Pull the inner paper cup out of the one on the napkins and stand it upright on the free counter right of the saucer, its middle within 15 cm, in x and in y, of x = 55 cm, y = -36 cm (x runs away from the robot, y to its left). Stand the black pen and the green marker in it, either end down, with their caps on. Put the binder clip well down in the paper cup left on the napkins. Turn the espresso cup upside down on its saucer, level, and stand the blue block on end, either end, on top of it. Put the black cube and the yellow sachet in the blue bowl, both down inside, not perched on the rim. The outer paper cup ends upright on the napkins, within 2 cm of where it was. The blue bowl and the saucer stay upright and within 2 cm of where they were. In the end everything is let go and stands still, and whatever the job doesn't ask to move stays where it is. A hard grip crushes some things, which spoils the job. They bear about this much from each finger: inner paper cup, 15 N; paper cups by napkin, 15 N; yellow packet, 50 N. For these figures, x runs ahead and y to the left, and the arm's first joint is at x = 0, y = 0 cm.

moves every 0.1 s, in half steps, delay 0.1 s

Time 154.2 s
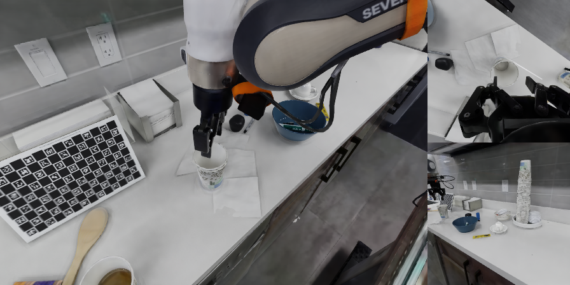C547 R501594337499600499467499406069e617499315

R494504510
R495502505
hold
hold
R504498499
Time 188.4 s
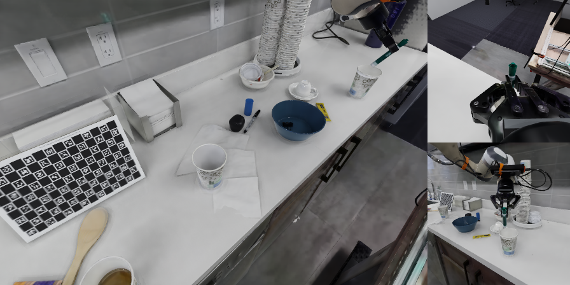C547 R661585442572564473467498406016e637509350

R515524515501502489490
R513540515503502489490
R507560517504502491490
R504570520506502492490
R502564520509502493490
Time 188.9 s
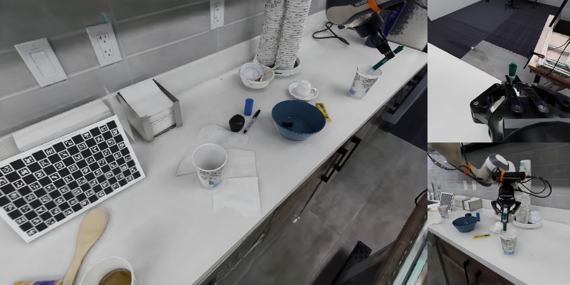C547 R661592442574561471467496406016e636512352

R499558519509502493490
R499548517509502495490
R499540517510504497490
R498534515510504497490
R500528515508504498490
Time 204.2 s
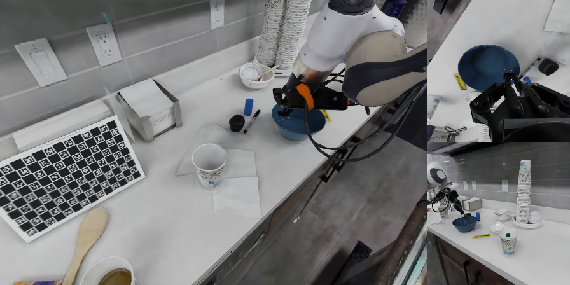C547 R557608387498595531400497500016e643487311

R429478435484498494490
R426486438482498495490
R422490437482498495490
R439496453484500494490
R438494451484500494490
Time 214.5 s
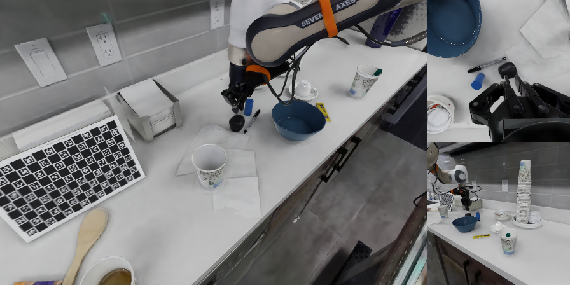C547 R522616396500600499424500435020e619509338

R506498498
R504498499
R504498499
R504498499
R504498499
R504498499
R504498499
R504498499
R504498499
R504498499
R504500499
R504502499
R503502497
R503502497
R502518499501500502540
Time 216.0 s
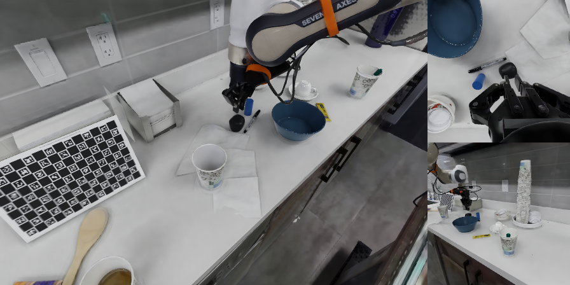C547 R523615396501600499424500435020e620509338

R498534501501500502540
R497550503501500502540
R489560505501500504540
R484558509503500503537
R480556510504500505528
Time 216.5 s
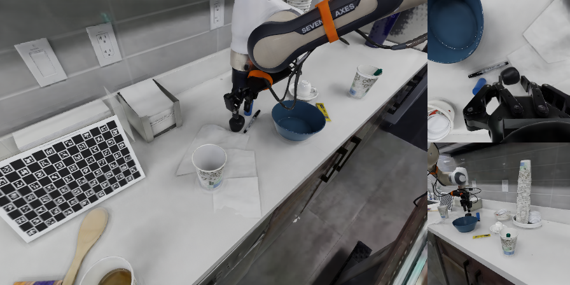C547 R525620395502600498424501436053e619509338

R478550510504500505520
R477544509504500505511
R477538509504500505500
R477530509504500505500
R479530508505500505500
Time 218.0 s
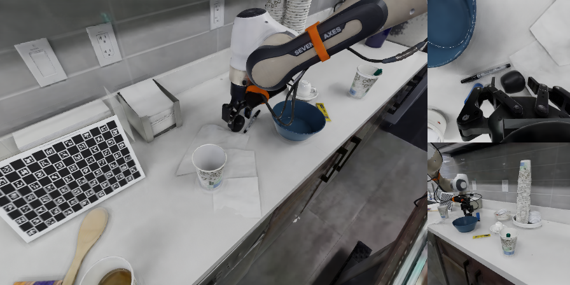C547 R524631395500600500424500435077e617513340

R491504505
R493498506
R495496505
R497496503
hold
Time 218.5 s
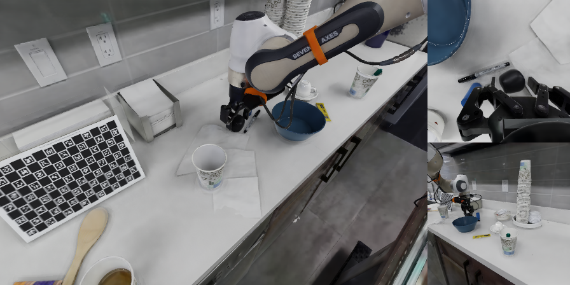C547 R523632396500600500424500435077e616514341

hold
hold
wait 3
R502498499499500498460
R502498499499500498460
R502498499499500498460
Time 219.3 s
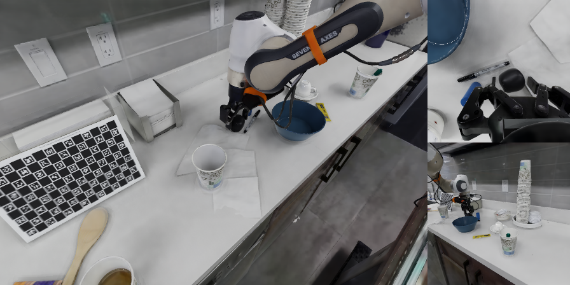C547 R523632396499600500424500435071e616514341

R504500499499500498460
R502500499498500499460
R502502499498500499460
R502502499498500499460
R502502499500500500460
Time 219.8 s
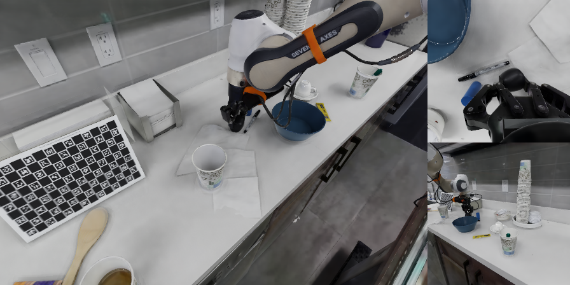C547 R523631396500600500424500435047e616514341

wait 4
R504482499
R506460498
R520428498500492500490
R532396497500484500490
R553376495498472501490
R572372490497462503490
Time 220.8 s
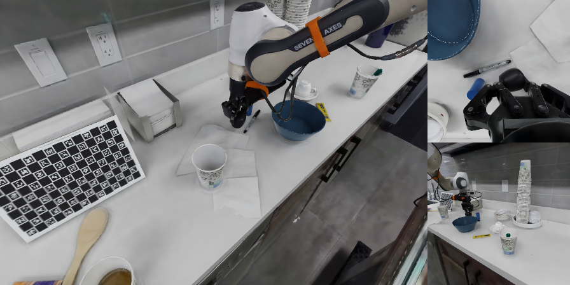C547 R524625397501600501426502433047e618511339

R590394481497454503490
R603418475497450503490
R608448471496448501490
R610466469496446501490
R606480470497446503490
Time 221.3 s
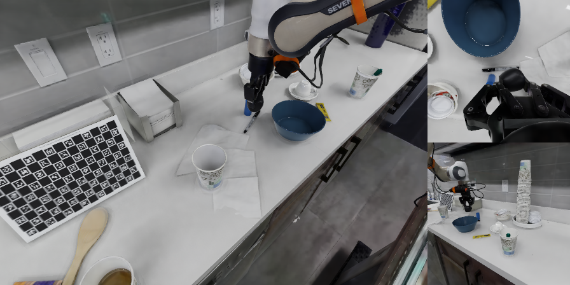C547 R538610399502600501447501415047e629501334

R602488473499446504490
R599494476500446506490
R598498478502446508490
R588502479502450508490
R580506481503454510490
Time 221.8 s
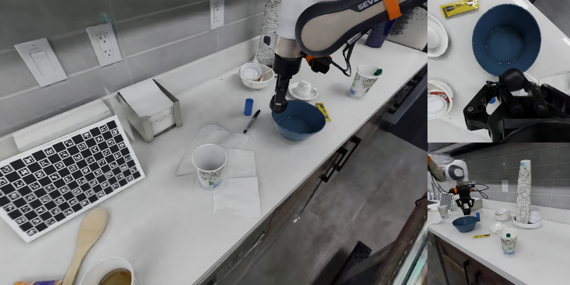C547 R558612397504600498479499402047e637494328

R559508481503464510490
R541508484503474510490
R523514485504484507490
R507518488505490509490
R500528492505494509490
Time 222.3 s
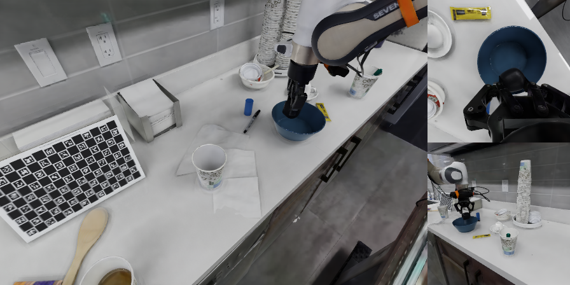C547 R566616396504600498494498400047e641492325

R498536494504494507490
R498530499504496507490
R497530503504496507490
R496528507506496507490
R496526509505496505490
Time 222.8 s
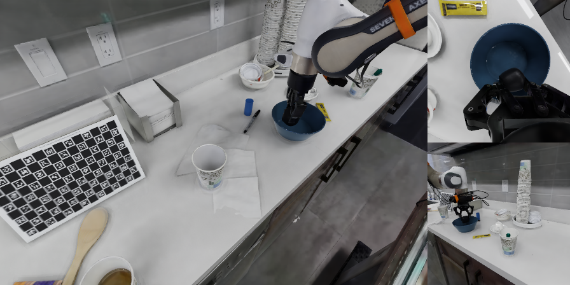C547 R567622394502600497494498400047e640493327

R496522509505496505490
R496514507505496505490
R494512508505498505490
R494510508507498504490
R494512508507498504490
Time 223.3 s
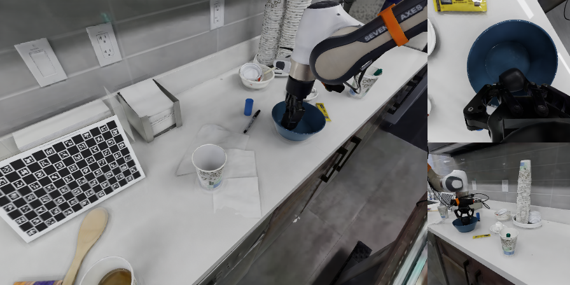C547 R567627394502600497495497400047e639495330

R494514508507498504490
R493508506507500504490
R493504506506500507490
R493498504506500507490
R493494504507500504490
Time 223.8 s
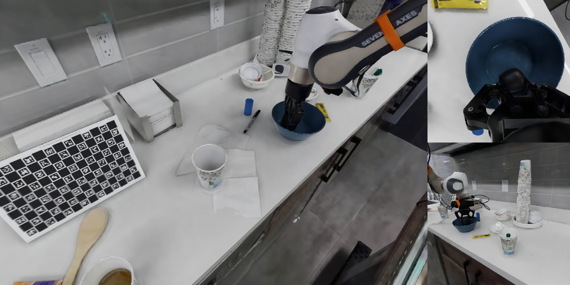C547 R567629394502600497496497400047e638495331

R495494504507500504490
R495494504507500504490
R496494501505500505490
R500492500
R504492499
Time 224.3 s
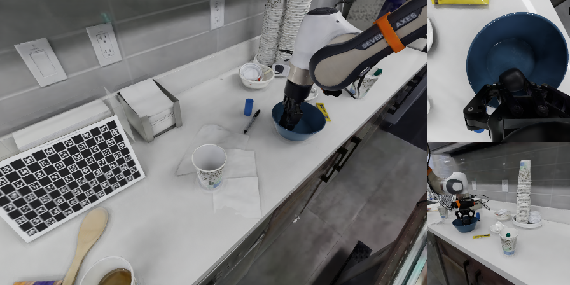C547 R566630395500600499496499400047e638495331

R504492499
R504492499
R504496499
hold
hold
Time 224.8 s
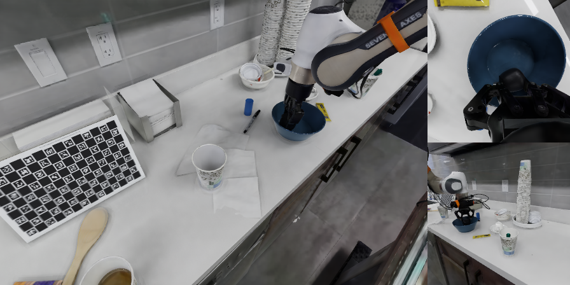C547 R566628395500600500496500400047e639495330

hold
hold
hold
R498502501500500500514
R498502501500500500513
R498502501500500500513
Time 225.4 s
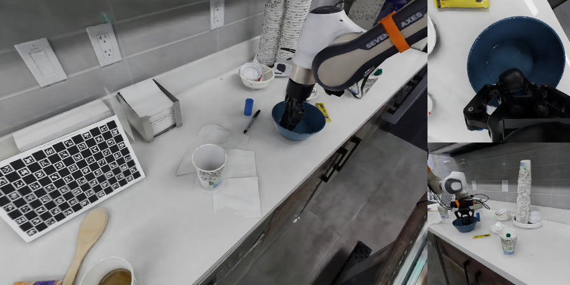C547 R567628395500600500496500400049e639495330

R498502501500500500509
hold
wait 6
R498480501
R498460501
R496432501
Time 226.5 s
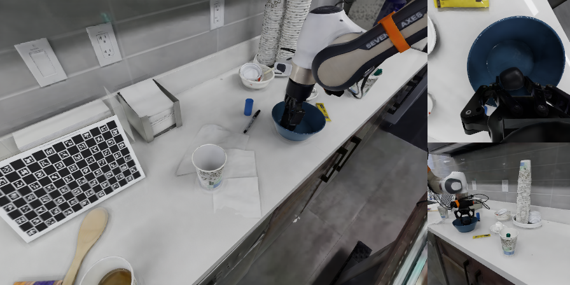C547 R566628395500600501496501400060e639494329

R498406499498498499500
R491404492496490495500
R485410485495482491500
R472438481494472487500
R462464482493464483500
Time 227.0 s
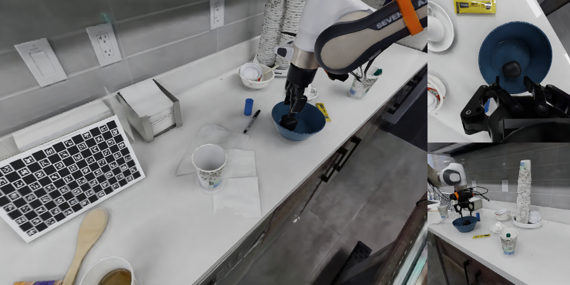C547 R564615396501600503499503400060e640492324

R454486486495456481500
R450502491496452478500
R445510497498450478500
R444514499498450478500
R444514501498450478500
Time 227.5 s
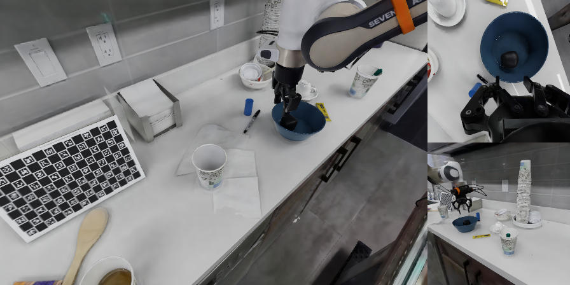C547 R555613393511599507528504404060e636494326

R444512501500450477500
R443510504502450479500
R443508504502450479500
R445508503504452478500
R445508503504452478500
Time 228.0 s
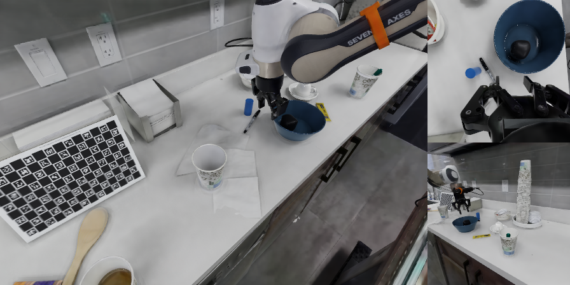C547 R544616392519597517555504416060e628499330

R445508503507452479500
R449508502507454479500
R462504505504466484500
R471504506504470484500
R476500509502474487500
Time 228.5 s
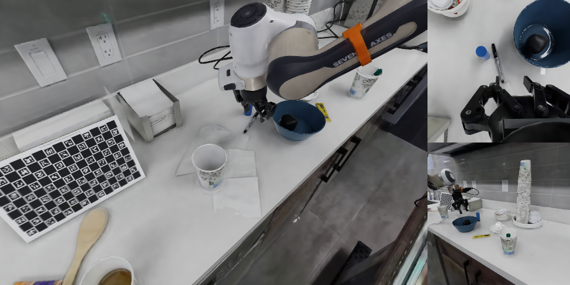C547 R535617390521594528574504433060e622503331

R480500510502476487500
R481500507502478487500
R488500508501484489500
R489500505501486489500
R488500508501486489500
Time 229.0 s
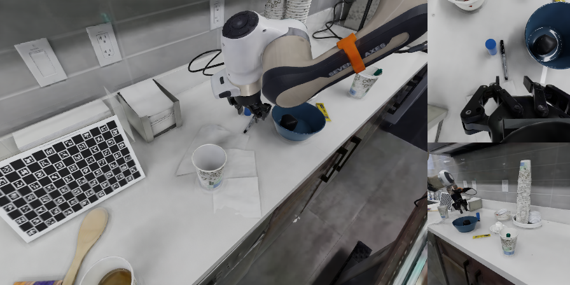C547 R531618390520592533581504441060e620505331

R486500508503484489500
R488500508501486489500
R494500508499490490500
R500498508498494492500
R503496510498496492500
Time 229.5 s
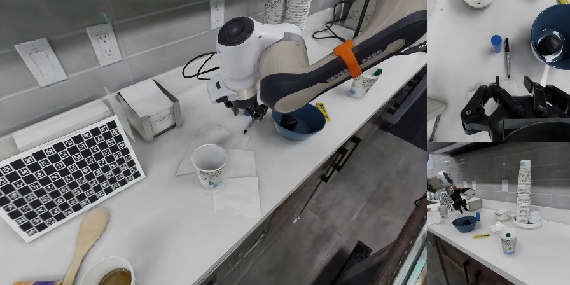C547 R529619390519591537585503447060e618506331

R505496511498496492500
R505496511498496492500
R503498510498498494500
R502500506
hold
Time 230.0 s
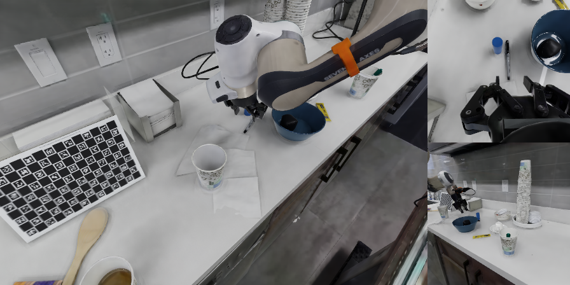C547 R529618391521591537586500449060e618506332

hold
hold
hold
hold
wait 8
R502516501500502500469
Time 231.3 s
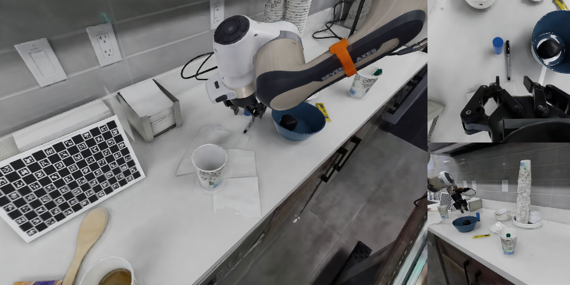C547 R529618392522591536586500449060e617507332

R504532505500502500469
R507552509500504500471
R506564513500504500481
R504562515502504501490
R499556517
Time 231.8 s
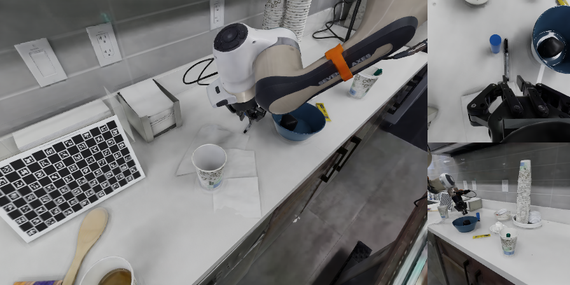C547 R531623392524591535585497448029e616508334

R492546517504502505500
R490540515504502507500
R487534514504500507500
R487528514504500507500
R489526512504500505500
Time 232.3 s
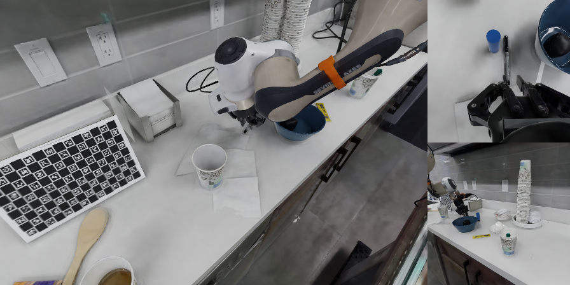C547 R532630393525591534585497447029e615511336

R489526512504500505500
R489528512505500505500
R487526512506500507500
R487522512504500507500
R486516510504500507500
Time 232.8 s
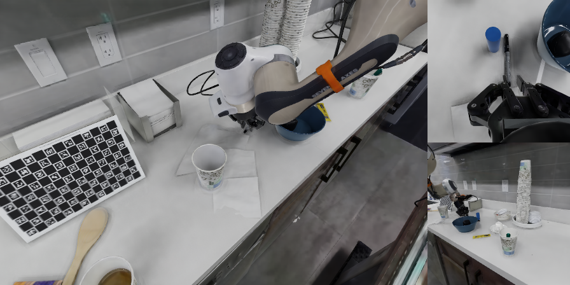C547 R532633393525591534585497447029e614512337

R488512510504500505500
R488510510504500505500
R488510510504500505500
R490510507504500505500
R493508504
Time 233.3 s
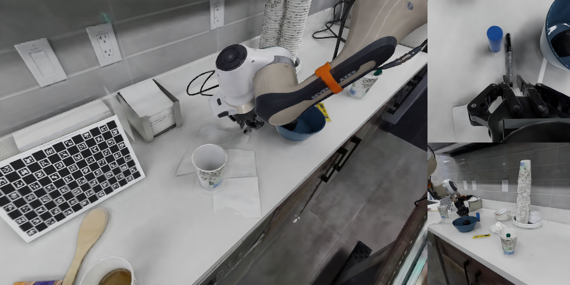C547 R532634394523591535585498447029e614513337

R494504502
hold
hold
hold
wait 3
R502500499500500500470
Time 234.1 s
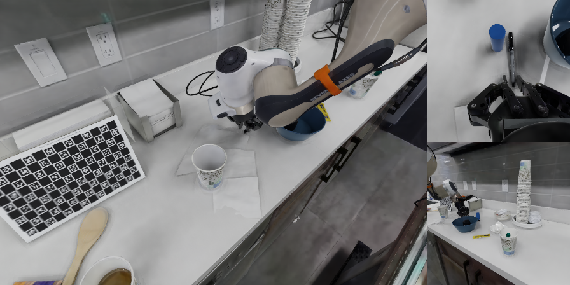C547 R531635395522591536585500447029e613513337

R502500499500500500470
R502500499500500500472
R502500499500500500482
R502500499500500500491
R502500499500500500492
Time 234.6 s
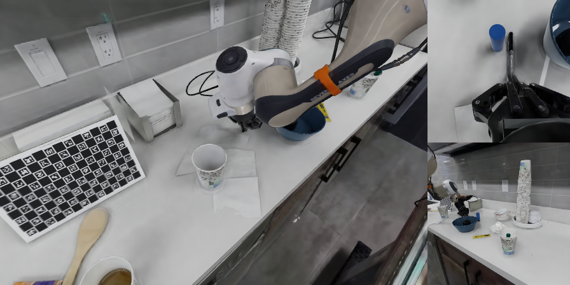C547 R531635395522591536585500447008e614513337

R502500499500500500492
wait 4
R502478499
R504456499
R507416502500504500492
R513384502499506498492
R527356501497512497492
R535342498495514495492
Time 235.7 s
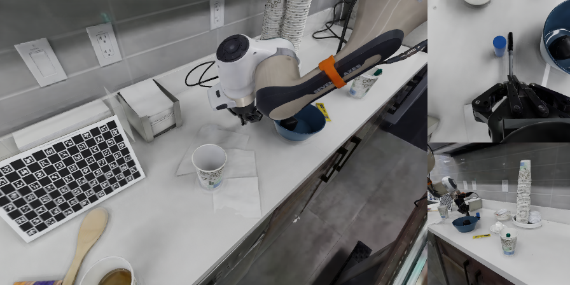C547 R530625397521590538584503445008e616510335

R541338497493516496492
R545340496491518496492
R551348498491522496492
R556354501489526497492
R564372505489532497492
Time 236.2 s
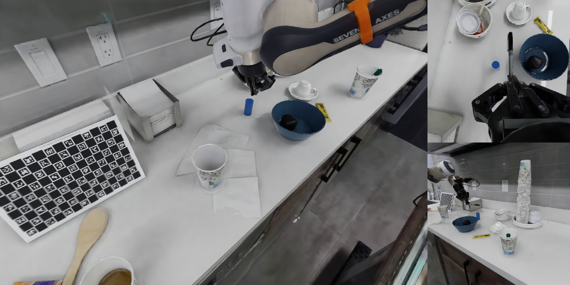C547 R536597400526589537576504435008e623501328

R569388509489538497492
R577422514489542497492
R580450517489548499492
R580476519490552501492
R580490519490554501492
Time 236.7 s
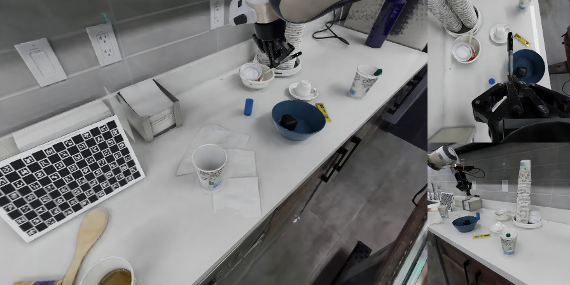C547 R549579406534589529558504419008e628497326

R580496517490554501492
R579496515490556501492
R577496515490556501492
R575498516490556503492
R547498505490540503492
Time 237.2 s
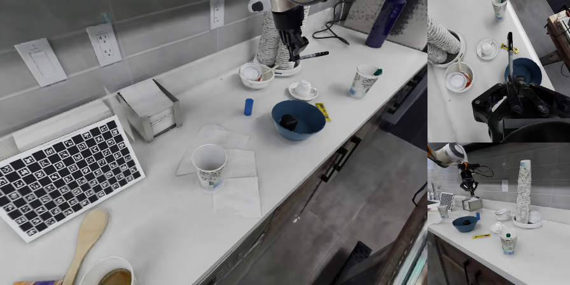C547 R566578413541590516528504404008e630497329

R540500503490536503492
R535500498490534503492
R535500498488534503492
R524500495488526503492
R520500496488522503492
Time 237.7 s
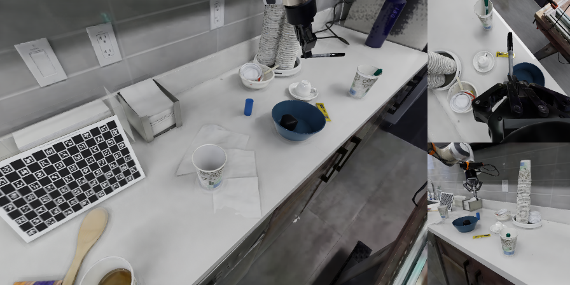C547 R575578417543590507506505400008e632498331

R515500494490520501492
R512500492490518501492
R510500491488518501492
R510500491488516503492
R508500491488516503492
